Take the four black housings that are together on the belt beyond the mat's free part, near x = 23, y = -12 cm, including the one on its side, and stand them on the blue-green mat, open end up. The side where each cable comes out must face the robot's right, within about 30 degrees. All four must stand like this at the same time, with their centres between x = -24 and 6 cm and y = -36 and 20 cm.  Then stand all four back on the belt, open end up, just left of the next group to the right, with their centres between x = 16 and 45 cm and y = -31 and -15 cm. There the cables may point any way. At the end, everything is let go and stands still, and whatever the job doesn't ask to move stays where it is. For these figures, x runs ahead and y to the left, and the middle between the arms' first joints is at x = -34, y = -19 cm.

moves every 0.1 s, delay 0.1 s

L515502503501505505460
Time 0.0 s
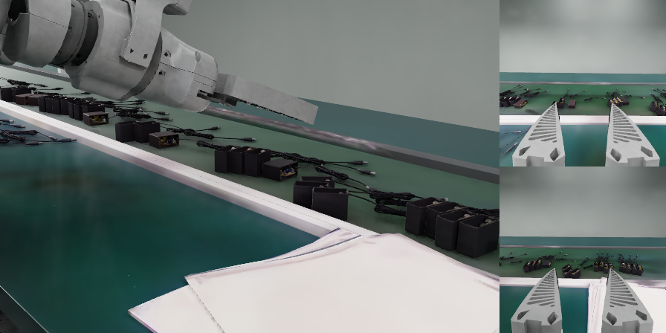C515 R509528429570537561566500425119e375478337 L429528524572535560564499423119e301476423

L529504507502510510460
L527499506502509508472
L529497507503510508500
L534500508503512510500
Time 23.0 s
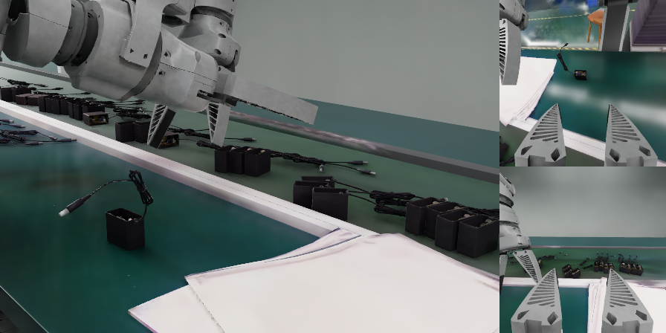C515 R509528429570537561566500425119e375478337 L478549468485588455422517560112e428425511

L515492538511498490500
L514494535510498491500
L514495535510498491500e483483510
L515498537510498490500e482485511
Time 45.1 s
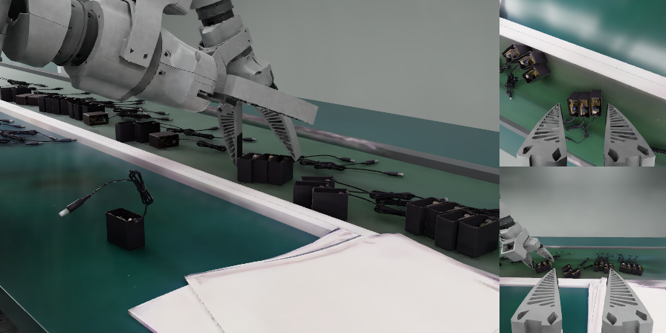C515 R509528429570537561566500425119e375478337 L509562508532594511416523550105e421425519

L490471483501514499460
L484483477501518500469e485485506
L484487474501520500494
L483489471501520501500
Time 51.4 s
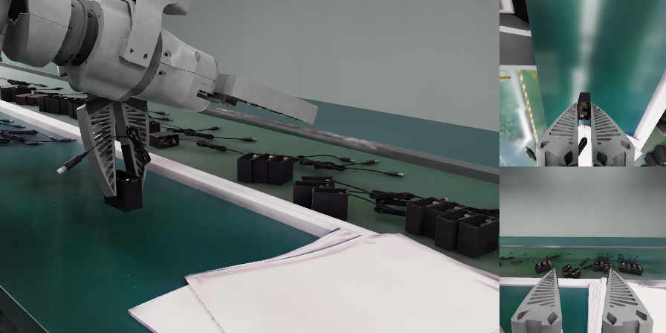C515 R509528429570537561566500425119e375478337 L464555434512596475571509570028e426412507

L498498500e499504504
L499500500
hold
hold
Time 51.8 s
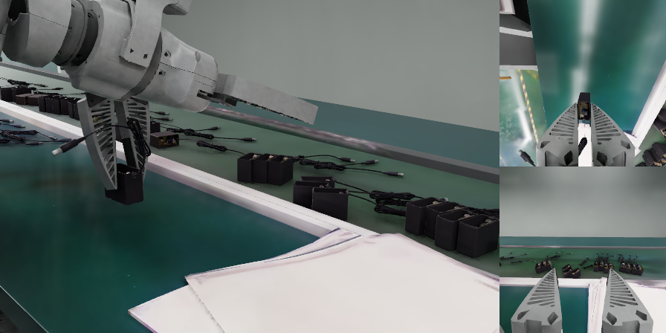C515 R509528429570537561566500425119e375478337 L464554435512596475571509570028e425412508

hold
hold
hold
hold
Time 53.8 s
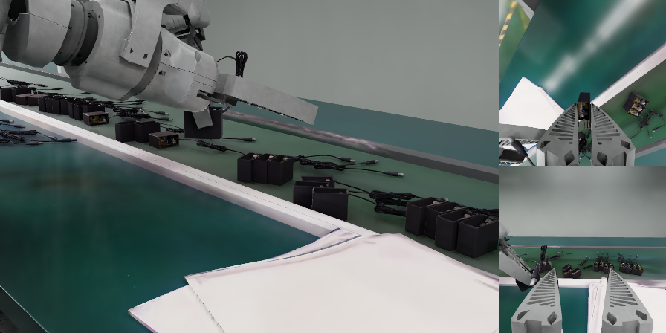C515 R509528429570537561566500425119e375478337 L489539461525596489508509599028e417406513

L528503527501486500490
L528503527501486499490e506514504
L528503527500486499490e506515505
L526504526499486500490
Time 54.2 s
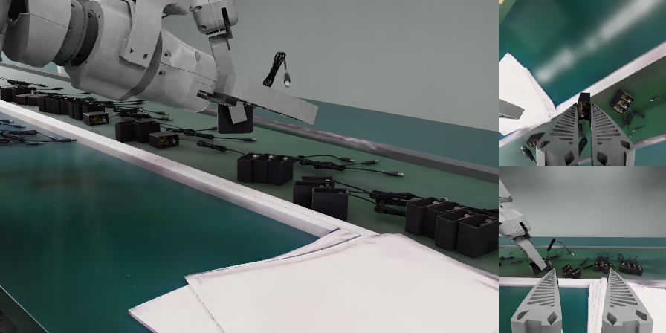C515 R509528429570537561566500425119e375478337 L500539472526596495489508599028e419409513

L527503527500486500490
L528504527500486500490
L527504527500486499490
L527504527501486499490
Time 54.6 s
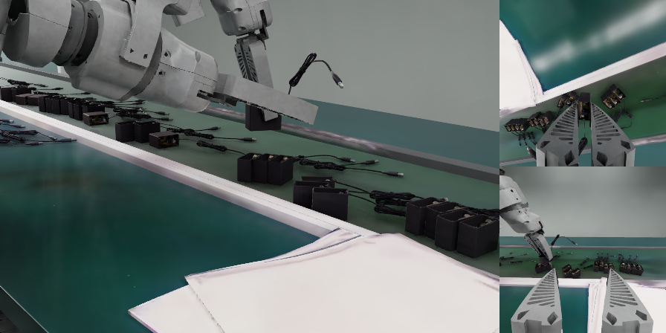C515 R509528429570537561566500425119e375478337 L510540482527596499470509595028e422414512

L527504527501486500490e512518496
L527504526500487500490e512519495
L524508524499485500490
L525509525500483500490
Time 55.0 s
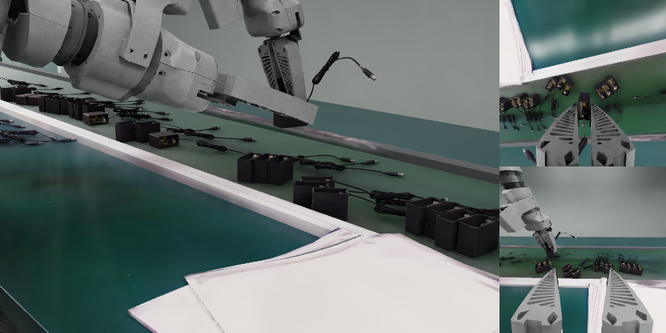C515 R509528429570537561566500425119e375478337 L520542493527596505452509587028e427420510

L519507518501488500490
L517512513500487500490
L517517513500482500490
L512525508500480500490
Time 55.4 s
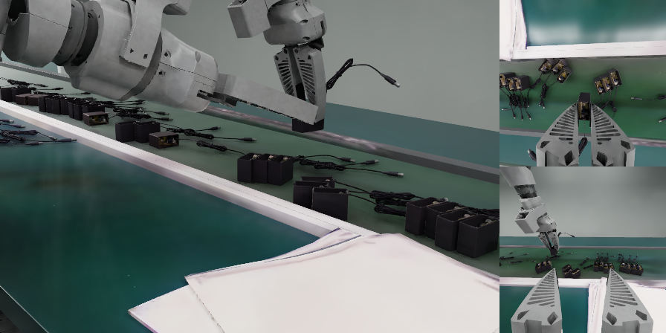C515 R509528429570537561566500425119e375478337 L527545501525596510435509575028e432426506

L505530500500480500490
L500532496500482500490
L498528495501484500490
L498523495501487500490
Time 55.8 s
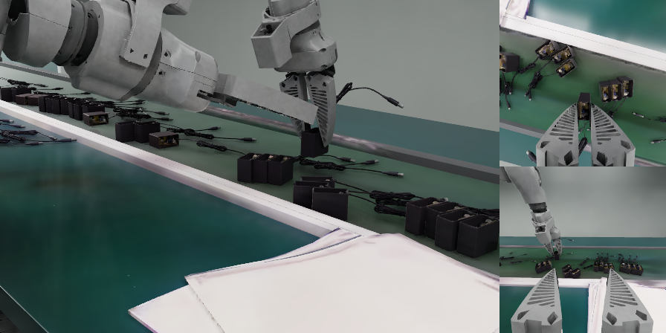C515 R509528429570537561566500425119e375478337 L529556501521596516417509556028e436434501

L499514497500493500490
L499512499
L500511501
L501511500
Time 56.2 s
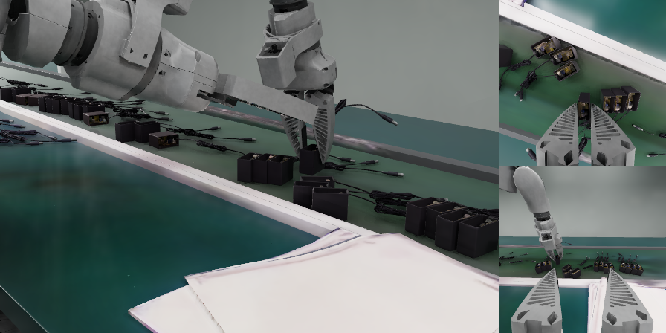C515 R509528429570537561566500425119e375478337 L527562500519597518413508548028e438438498

L502509500
L503505502
L503504502e502498495
L503504502e502498495
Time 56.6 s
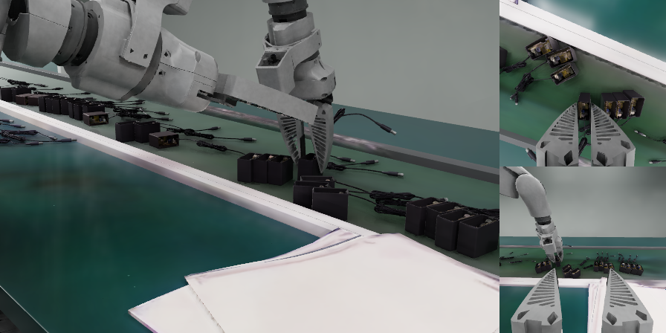C515 R509528429570537561566500425119e375478337 L527566500518597517413508548028e438440497

L505502500
L504502501
L502503501
L502504501
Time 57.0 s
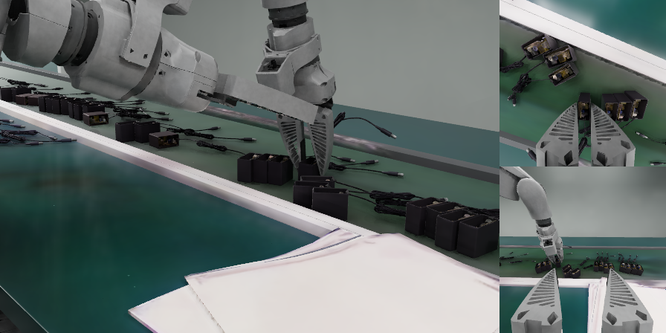C515 R509528429570537561566500425119e375478337 L527567499519597518413508548028e439441496

L503502502501500499519
L503501502501500499519
L503500502501500499516
L503500502
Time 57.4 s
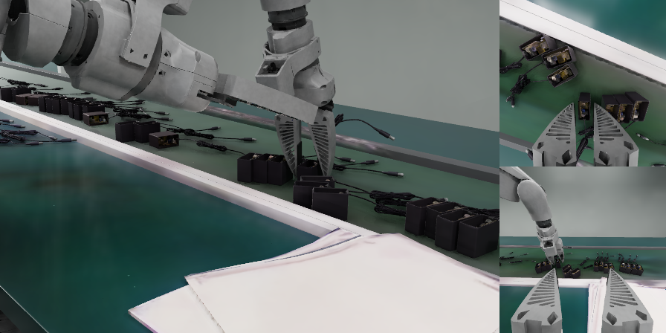C515 R509528429570537561566500425119e375478337 L527568499519597518413508548044e439441496

L503500502
L502500502
L501499502
L501499501
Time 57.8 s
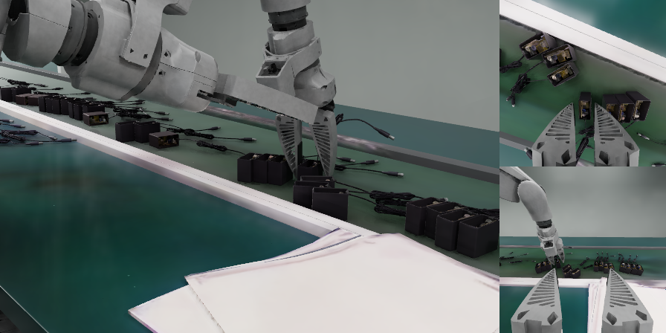C515 R509528429570537561566500425119e375478337 L527568500519596518413508548046e439440496

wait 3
L500475500
L499451500
L489440497500499500540
L480441495500499500540
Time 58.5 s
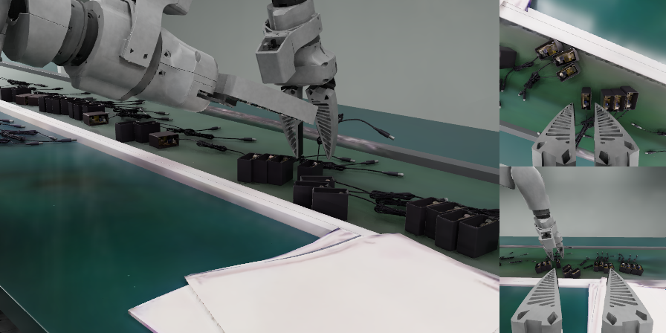C515 R509528429570537561566500425119e375478337 L527557499520596518413508549054e437433499

L474442493500500500540
L472443492500500500539
L482465496500499500528
L494486501500499500512e494485499
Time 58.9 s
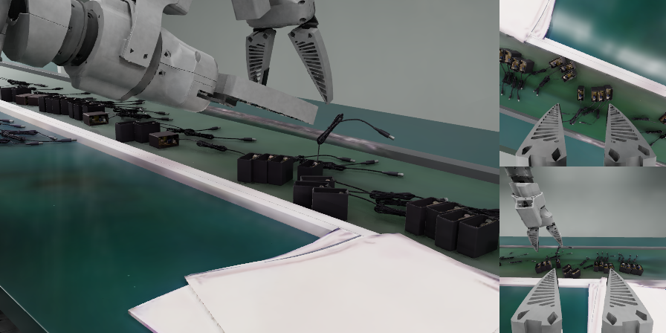C515 R509528429570537561566500425119e375478337 L518536495520596518413509549113e429417505

L497498500e499494497
L500498498
L499500497
L499500497
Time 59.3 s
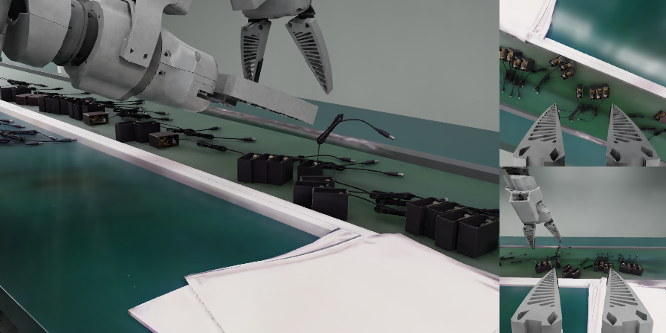C515 R509528429570537561566500425119e375478337 L517534496520596519413509548120e428414505

L499500498
L499500498
hold
hold
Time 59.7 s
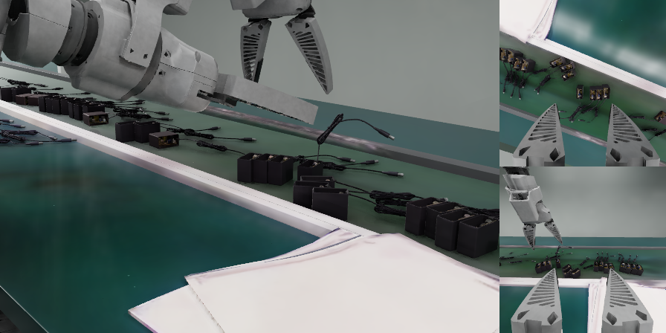C515 R509528429570537561566500425119e375478337 L517534496520596518413509548120e428414505

hold
hold
hold
hold
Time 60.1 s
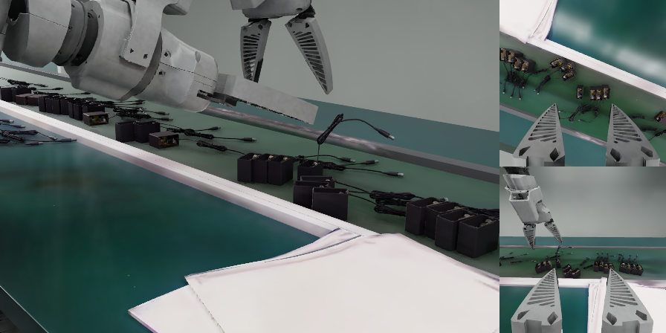C515 R509528429570537561566500425119e375478337 L517534495520596518413509548120e428414505

hold
hold
hold
hold
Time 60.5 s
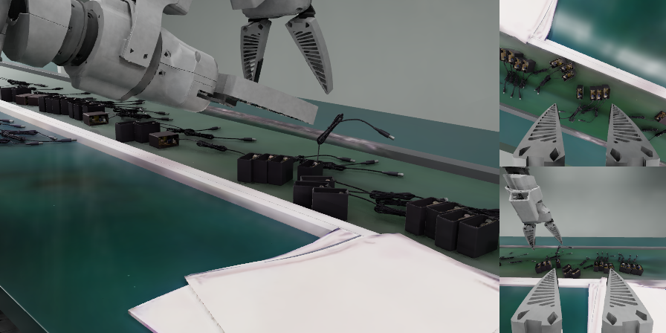C515 R509528429570537561566500425119e375478337 L517534495520596518413509548120e428414505

hold
hold
hold
hold
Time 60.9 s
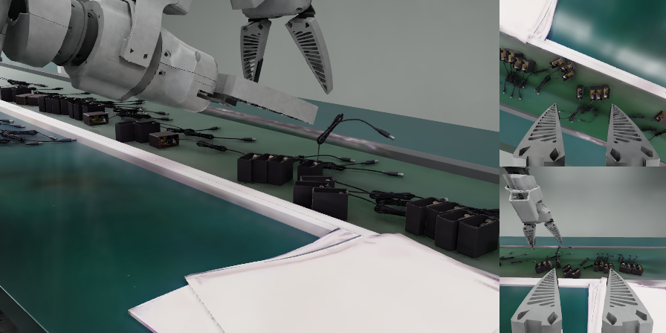C515 R509528429570537561566500425119e375478337 L517534495520596518413509548120e428414505

done
